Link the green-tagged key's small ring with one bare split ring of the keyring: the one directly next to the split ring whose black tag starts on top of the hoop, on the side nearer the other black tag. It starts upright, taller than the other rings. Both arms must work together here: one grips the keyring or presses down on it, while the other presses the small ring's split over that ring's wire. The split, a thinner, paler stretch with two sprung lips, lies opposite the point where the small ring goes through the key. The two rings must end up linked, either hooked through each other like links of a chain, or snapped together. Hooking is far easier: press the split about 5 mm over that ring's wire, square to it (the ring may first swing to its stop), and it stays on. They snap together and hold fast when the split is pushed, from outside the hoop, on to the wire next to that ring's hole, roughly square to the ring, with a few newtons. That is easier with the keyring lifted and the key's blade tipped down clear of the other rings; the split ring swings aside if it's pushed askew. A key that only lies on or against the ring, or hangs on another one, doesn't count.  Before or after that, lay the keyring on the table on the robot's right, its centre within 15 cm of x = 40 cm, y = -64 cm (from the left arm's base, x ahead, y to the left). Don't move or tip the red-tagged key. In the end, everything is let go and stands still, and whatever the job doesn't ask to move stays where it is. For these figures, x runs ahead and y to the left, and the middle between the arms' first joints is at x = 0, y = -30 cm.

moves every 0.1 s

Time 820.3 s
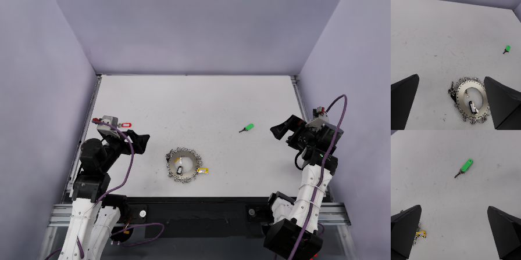C560 R582687359479547585585552492095 L443678352537518591590468470094

R499502501498501501460 L503502500499502503472
R498503502497502502460 L506505500498504506472
R496506504494504503460 L511508501496508512479
R493507506492504505472 L515510501495512517500
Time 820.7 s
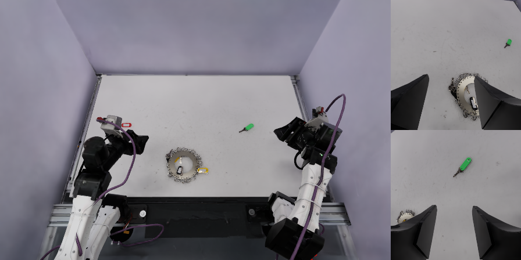C560 R581688359480550584584553489047 L445681352540524588590470467067

R492510508489506506477 L517508501496514521500
R493509510488509506489 L516505501498516523500
R494507511487510505500 L516505500499517523500
R494504512488511504500 L515505500500518523500
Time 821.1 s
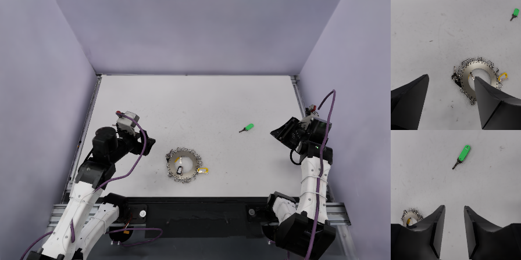C560 R578694362480561577580555477029 L452686353548539579588484454067

R496504512488513503500 L515506500500519522500
R495506512487513503500 L516506500500520522500
R495507512487514502500 L516505501501521521500
R496507512487514501500 L517505500501522520500
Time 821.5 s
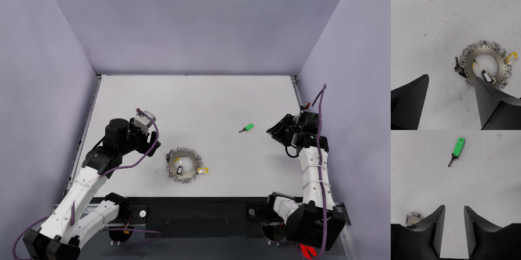C560 R576698364484570570576554463029 L456690353552551568581497441067

R495507512487514500500 L516506500501523519500
R495507512488514499500 L517504499501524518500
R495508513488515498500 L518504500501525516500
R495509513488515497500 L520504498500527515500
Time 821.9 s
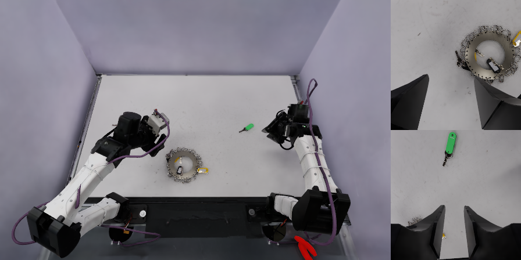C560 R573702368491579560572547449029 L461695354553563556567509426067

R495509513488516495500 L521505497500528514500
R495509513489516494500 L522504496500529513500
R495510513490516492500 L523505496500529512500
R496511512490516491500 L522505496500530511500
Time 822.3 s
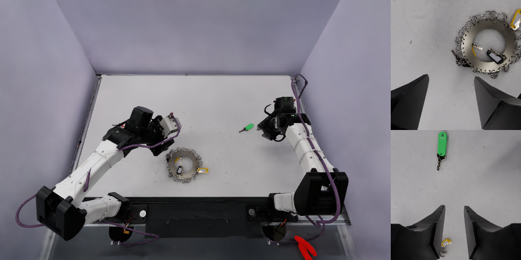C560 R569708372502588548566535434029 L467699355554574540544515411067

R496511513491516490500 L523505495499530510500
R497511513491515488500 L522506495499531510500
R497511513493515487500 L523506494498531509500
R497511512494515485500 L522506493498532508500
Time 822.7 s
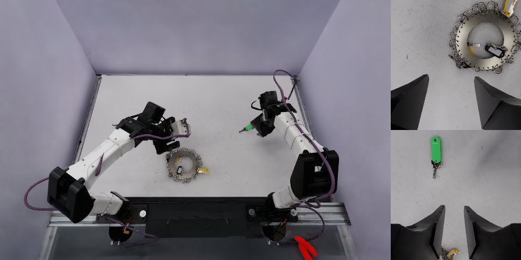C560 R566712376513591539562523425029 L472703356553580526521517404067

R497512512495514484500 L522506493497532507500
R497511512496514482500 L522506492496532506500
R498511512498513481500 L523506492496532505500
R499510512499512480500 L522507490495533504500
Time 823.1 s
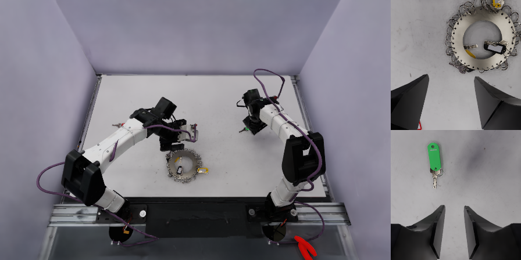C560 R561719380530590531556509418029 L479707357550586508490514402067

R499510511501511479500 L522508489495533503500
R500509512502510478500 L521507489494533503500
R500509512504509478500 L521507489493533502500
R500507512505507478500 L521507488492533501500
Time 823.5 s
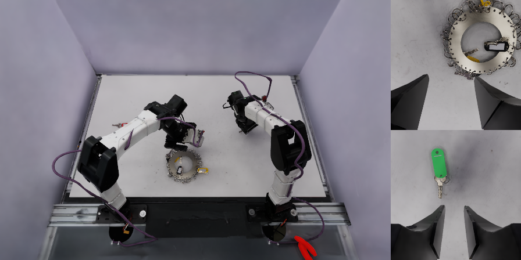C560 R558725385546584529551501414029 L485712358545589492463510408067

R501506512507506478500 L521507487492533500500
R501505512508504477500 L520507484491532500500
R501503512509503478500 L520508484490532500500
R501502512509502479500 L519508484489532499500
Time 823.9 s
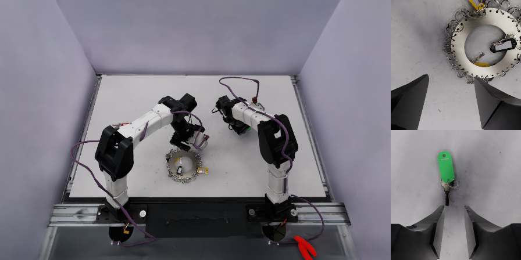C560 R555730388560574531548498413029 L491716359538590477439506421067

R503498510509501483500 L515512483489527499500
R504495508508501485500 L509514482490521499500
R505492506507500488500 L506512481491516498500
R504492506506500489500 L505509483492512498500
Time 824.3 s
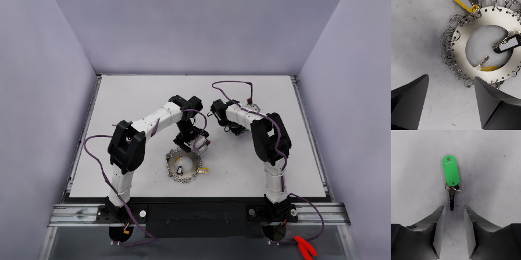C560 R554731389566567534547498412029 L494722359532589467426501433067

R503493505504499491500 L506503485493509497500
R502493504504499492500 L505503486494506498500
R502493504504499493500 L504502486494504498500
R501493505504499493500 L504503486494503498500
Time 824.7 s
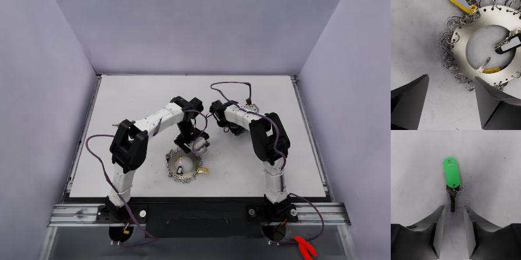C560 R555731390568564535547498412029 L494724358530588465422501437067

R501494505504499493500 L503506486494503498500
R501495505504499492500 L503509486494502498500
R500495505504499493500 L502510485493502499500
R500494504503499494500 L502507485493502499500
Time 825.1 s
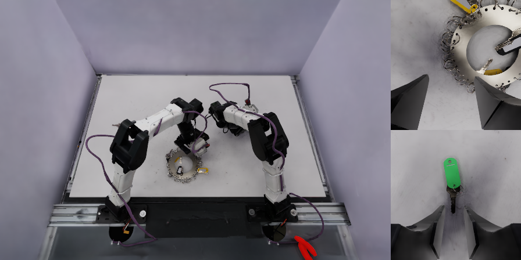C560 R555732390570562536547498412029 L494726358531588465422502437067

R500492504503499494500 L503504486493502499500
R501491504503499495500 L503502485493502499500
R501492504503499495500 L502501485493502499500
R502492503503499495500 L502501485494502499500
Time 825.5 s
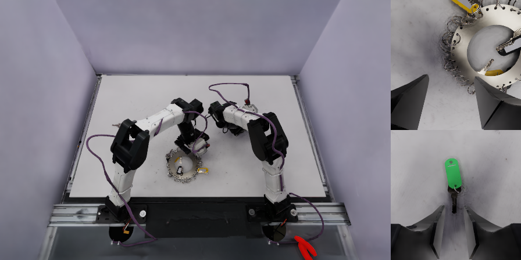C560 R554732390570562536547498412029 L495727358530588465422502437067

R501493503502499495500 L502501485494502499500
R501495502501499496500 L501501486494502499500
R502497500 L500501489495501500500
R503499498 L498500492496500500500
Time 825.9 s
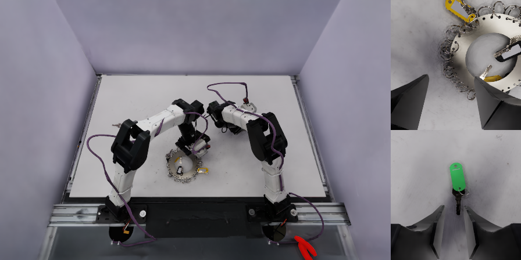C560 R554730392572558539548499412029 L496727356532586461421501439067

R502500497 L497500495
R502501497 L497500497
R501501498
hold
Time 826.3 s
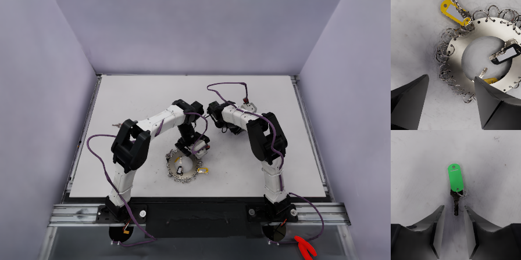C560 R554730391572557539548498413029 L495727354531586459421499439067

L499499502
L500499502
L500499502
L500499502
L500499502
L500499502
L500499502
L500499502
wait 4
R501505499 L502503500
R501509498 L504507499
R502514497 L506513498
R501518498 L507518497
R500518500 L507521497
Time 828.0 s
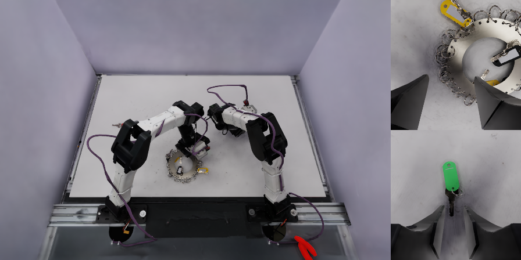C560 R555733390573557538548496413029 L496729354531586459421500439067

R499517502 L507522497
R499512503 L505518499
R499510504 L504518499
R499509503 L504516500
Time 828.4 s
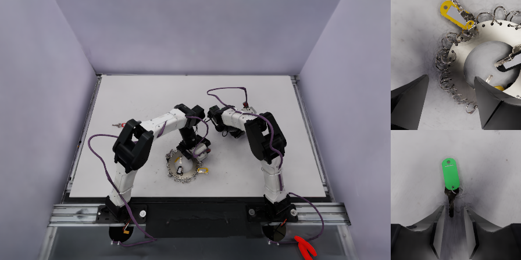C560 R555736390572557538548497413029 L497733354532586459421500439067

R499510503 L503517499
R499511501 L503517499
R500510501 L502517498
R500509501 L502514499
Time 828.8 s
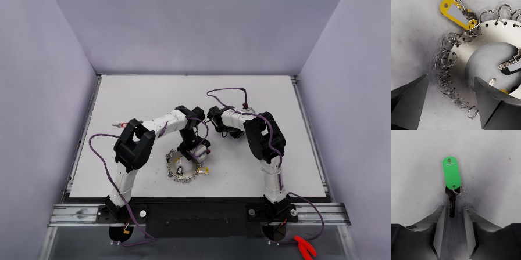C560 R555737390572557538548497413029 L497735354532586459421501439067

R500508501 L502513498
R500509501 L502513498
R500509501 L502512498
R500509501 L502510498
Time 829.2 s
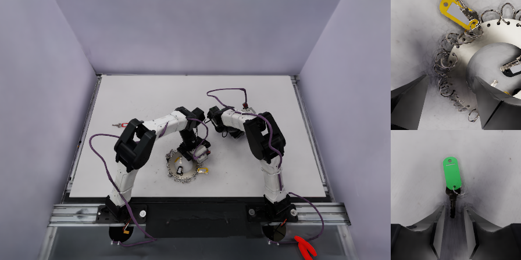C560 R555737390572557539548498413029 L497737354532586460421501439067

R500509501 L502509498
R500509501 L502508497
R499509500 L502507498
R499509499 L501507497
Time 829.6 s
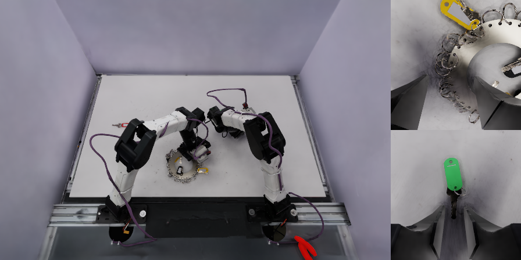C560 R555737391573556540548499413029 L497738354532586460421501439067

R499509498 L501507497
R499509497 L500505498
R498508497
R498509497
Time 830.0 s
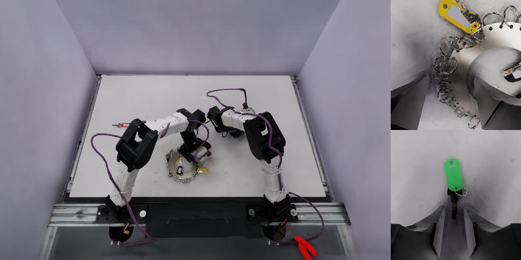C560 R555737391573556540548499413029 L497739353531586459421500439067

R498509497497500501500
R499508497497501501500
R499508497497501501477 L500499500500500500460
R498509497498501502477 L500499500500500500460
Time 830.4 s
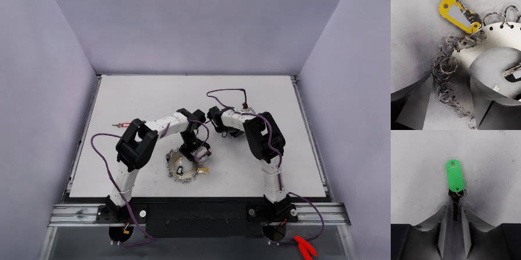C560 R555737391573555540548500413023 L498739353531586459421500438056

R498509496497500502484 L500499500500500500460
R497508496497500503500 L500499500500500500460
R497508496497501503500 L499499500500501500460
R497508496497501503500 L500499500500501500460
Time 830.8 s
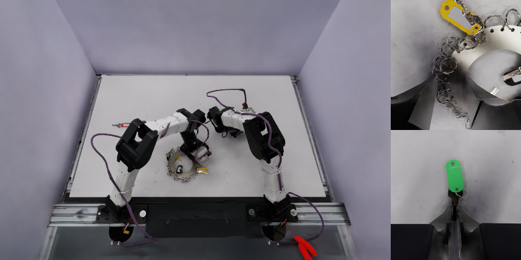C560 R556737391573555540549499413009 L498739353532586459421500438041

R497509496497501503500
R497508496497500503500
R497508496497500503500
R497508496497500503500
R497509496497501503500
R498509496497501503500
R497508496497501503500
R497508496497500503500
R497508496497500503500
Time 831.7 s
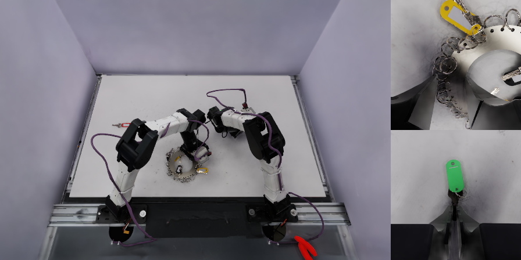C560 R556737391573555540549499413009 L497739353531586459421499439041

R497508496497500503500
R497508496497501503500
R496502496499500504500 L501499502501496500490
R496496497500500504500 L502498503501492500490
R495483498503500505500 L504498505502485499490
R494471500506500506500 L505497507502478499490
R493457501510500509500 L507497508503473499490
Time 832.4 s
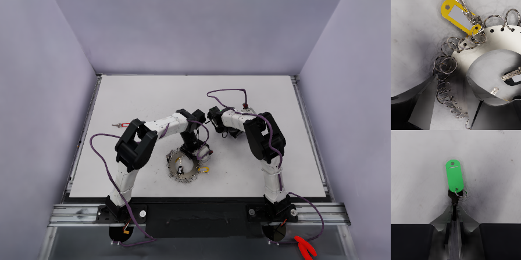C560 R555736391572556540548500413009 L498739354534586462428498431041

R492442505513500511500 L508497510504470499490
R494446506513500509500 L508496510504477499490
R494449507512501512500 L510496512506476500490
R496457505509502514500 L510496514506475502490
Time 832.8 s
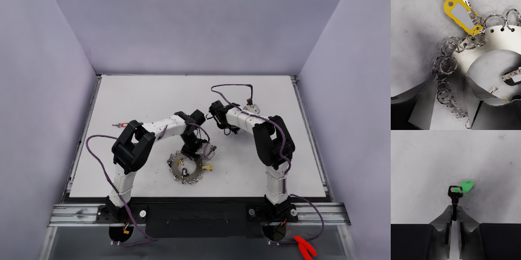C560 R553726392567559545548513413009 L499739355540587470444496417041

R497465505507503518500 L509496514507472503490
R497466506506504521500 L509496515507470503490
R499467507506505523500 L508496516508468502490
R497470508506504524500 L508496517508467502490
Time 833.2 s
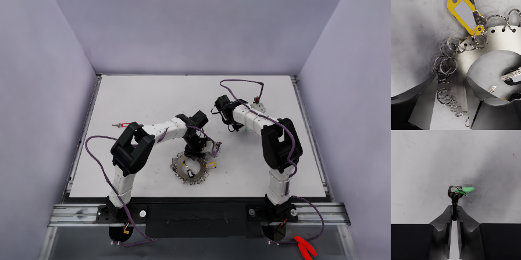C560 R554723392557570543541520411009 L501740356541589480466495406041

R494470509508503524500 L508496518508466500490
R493470509508502525500 L508495519508466499490
R493470509509501525500 L508495519508466498490
R494472509509501525500 L508495520508466497490
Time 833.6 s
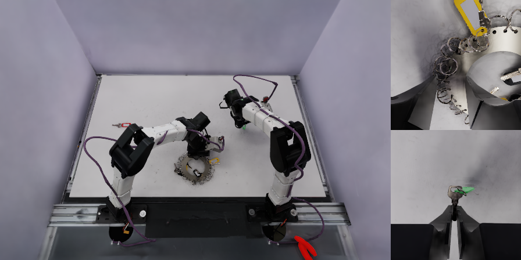C560 R554720393545579542533529410009 L502740357542591492489496401041

R493473509510500524500 L509495520508466495490
R492472510511498524500 L509495519508466493490
R491471510512497524500 L510495518507466492490
R491469511513497524500 L511495518506466492490
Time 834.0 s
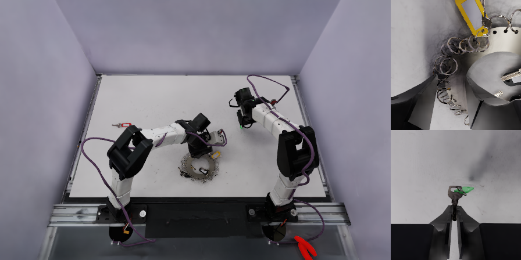C560 R554719393528586543524537410009 L502740360542590506518498402041

R491467513514496524500 L511495518505467493490
R490467514515495523500 L511495518505467495490
R490467514516494523500 L511495517504467497490
R490467515516494523500 L512495517503466498490
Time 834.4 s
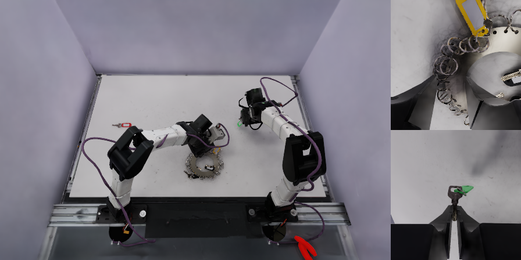C560 R554718394510587548516546413009 L503740361539590517543498410041

R490467515515494523500 L513495519503466499490
R490467516515494524500 L511495520503466499490
R490469516513494524500 L509495519504466499490
R490471515511494524500 L508495517504466499490
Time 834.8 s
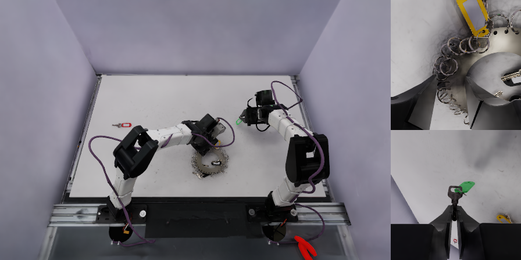C560 R554717396489585552505552415009 L506740364530592527569499427041

R490471515509495524500 L508495517505466499490
R490475514507495524500 L508495518506465499490
R490481513504495525500 L507495518507465499490
R491484513503495525500 L507495519508465498490
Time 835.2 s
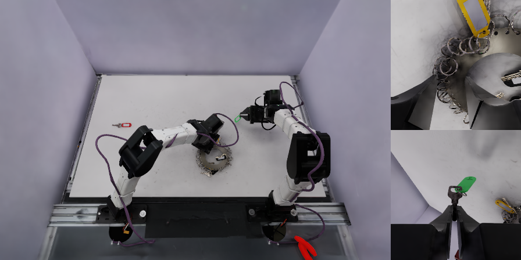C560 R553716398470581551497552415009 L507740366519592534586501449041

R491483513503496525500 L507495519509465498490
R491479515504496526500 L507496519511465497490
R490478517504496524500 L508496519512466497490
R490479518504496522500 L507496519513466497490
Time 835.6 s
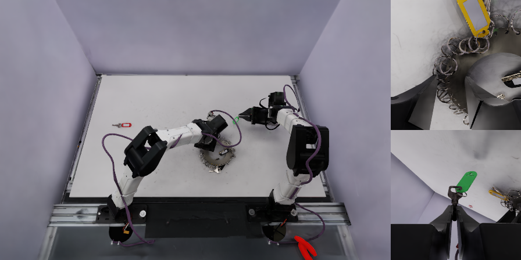C560 R553720398455577546489546412009 L508739367509591540596503471041

R489478518506497509500 L508496520512466497490
R489476518508497498500 L507496520512465497490
R490475517509498489500 L506496520511465498490
R491478515509498483500 L504496519511465499490
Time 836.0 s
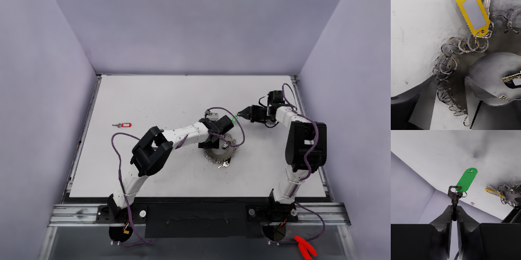C560 R551721401453576545489545411009 L511739369495589545600504501041

R492485511507498480500 L503496518510465500490
R495487508506499478500 L501496516510465500490
R499485509507500480500 L500496515510468501490
R500483510507500481500 L498497513509470501490
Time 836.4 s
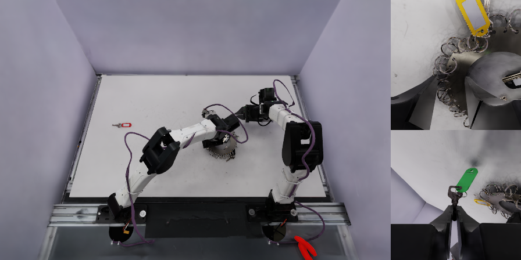C560 R548722401464583544498546411009 L513739372483588544596505526041

R501482510507499485500 L498497512509475501490
R500479511508499487500 L497497512509479501490
R500479510507499491500 L496497511509485501490
R500479509507499494500 L497497510509490501490
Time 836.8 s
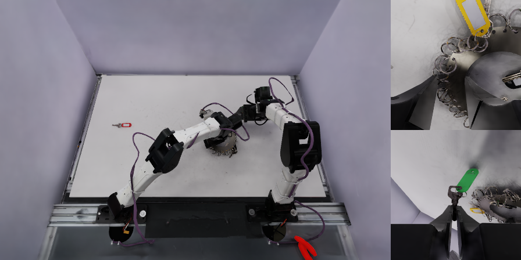C560 R548723402474586544503546411009 L513739372475587541590505544041

R500479508506499496500 L497497510508493501490
R499478508507499497500 L498497511508495501490
R499478508506499497500 L499497512508497501490
R498479507506499498500 L499497512508497501490
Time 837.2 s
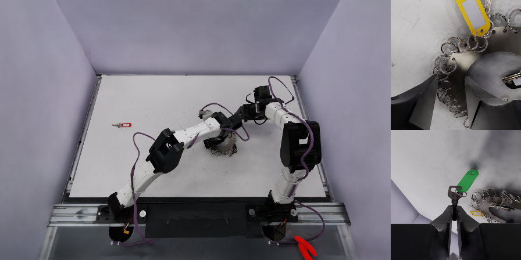C560 R548722403477586545505547412009 L513739372473587541588505548041

R498481506506499499500 L499497511508498501490
R498485504505499500500 L500497510507498500490
R499491502503499501500 L501498508505499500490
R499496502 L502499505
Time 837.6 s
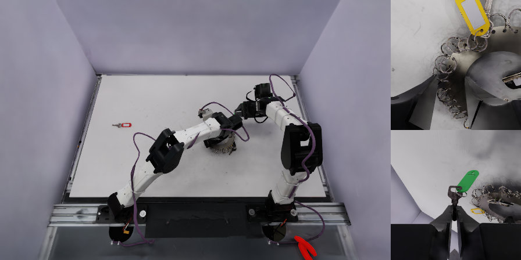C560 R548718403477585548506551414009 L512738374471584545587504549041

L502500502
L502500501
hold
hold
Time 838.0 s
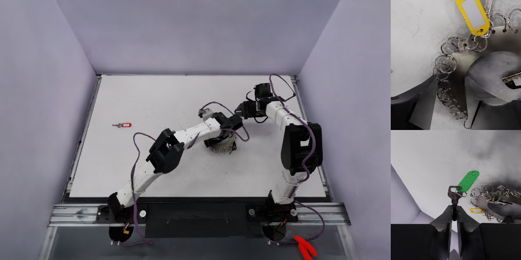C560 R548718404477585548506551414009 L512738375471584546587503550040

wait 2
R497502498 L501500499499500496490
R495504496 L502500500499500493490
R492506492 L501500499499500491490
R489508489 L502499498498500490490
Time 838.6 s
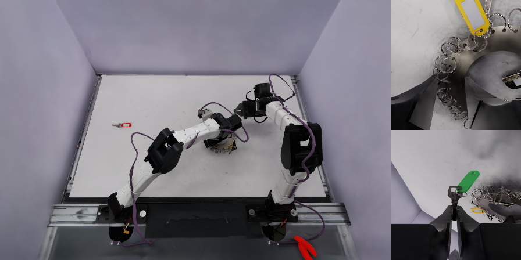C560 R548717404477584549507552415009 L512739375472583548587501550040

R489510486 L503499497497500490490
R491508486 L503499497496500491490
R494506488 L504499497496501493490
R495506489499503500500 L504499497497501494490
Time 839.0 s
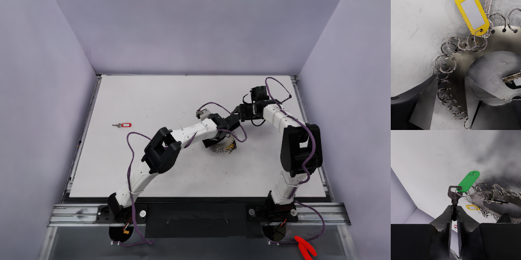C560 R544719401475584548509552415009 L512739375476584548586496550040

R496506491499503500500 L504499497497501495490
R497507491499504500500 L504499497497501495490
R498508491499504500500 L503499497497501495490
R499507492498504500500 L503499497498501496490
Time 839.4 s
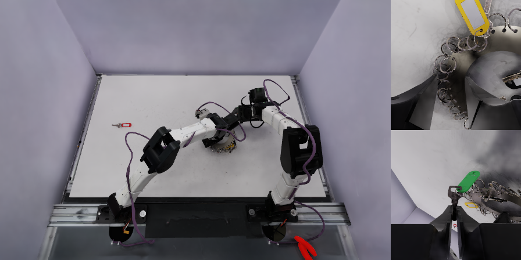C560 R542720399475584548509552415009 L512739375479586546586494550040

R500506494499504500500 L503498497
R501505495499503500500 L502498498
R502505495499503500500 L500498499
R502505495498503499500 L499498500
